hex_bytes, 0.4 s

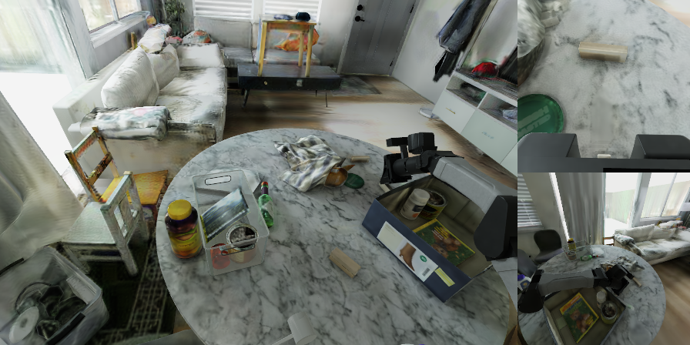R 501 580 699, -15 70 70, 98 0 21, 13. Camera 604, 4 63 78, 100 -6 0

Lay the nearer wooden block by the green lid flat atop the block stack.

A348025CD7DB9367DBEAB
